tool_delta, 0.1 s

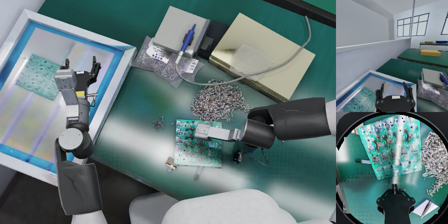R 211 1064 189, -1 100 -1, 32 1 95, 1. L -252 896 423, -9 24 97, 100 2 8, 70. Camera 1070, 0 96 29, 100 0 0

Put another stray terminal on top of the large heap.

R499502490499499500499
